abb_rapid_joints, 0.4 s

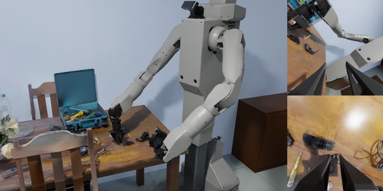R joints -28 -26 44 66 38 -13 72, 587 -166 19, -4 17 -98, 99 13 -1, 24. L joints 56 32 -105 -50 84 20 100, 500 98 177, -48 -87 12, -35 31 89, 52. Torso joints -92. Base. Head -23 60. Camera 1379 1114 894, -58 -74 -34, -79 61 0
T_ROB_R: MoveAbsJ [-28.1,-25.7,44.1,65.7,37.7,-13.0,72.3], vmax, fine, tool0;
T_ROB_R: g_MoveTo 24.3;
T_ROB_L: MoveAbsJ [56.3,31.9,-104.7,-49.7,84.2,19.9,99.5], vmax, fine, tool0;
T_ROB_L: g_MoveTo 52.3;
Set_torso [-91.8];
Set_base [0.0,0.0,0.0];
Set_head [-23.5,59.9];

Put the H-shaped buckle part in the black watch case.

T_ROB_R: MoveAbsJ [-28.2,-25.3,44.2,64.8,37.7,-12.6,71.8], vmax, fine, tool0;
T_ROB_R: g_MoveTo 25.0;
T_ROB_L: g_MoveTo 53.9;
Set_head [-23.4,59.8];
